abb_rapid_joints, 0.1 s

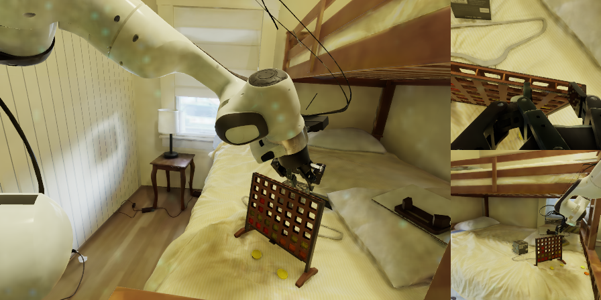R joints 62 35 -79 -126 78 156 119, 625 -199 376, 55 -20 -81, -18 -98 12, 44. Camera 30 -280 641, 83 47 -30, 51 -86 5
MoveAbsJ [62.3,35.4,-79.4,-126.4,78.0,155.6,118.6], vmax, fine, tool0;
g_MoveTo 44.1;

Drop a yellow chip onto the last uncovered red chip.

MoveAbsJ [66.6,36.2,-84.6,-127.9,66.4,150.5,117.3], vmax, fine, tool0;
g_MoveTo 44.4;
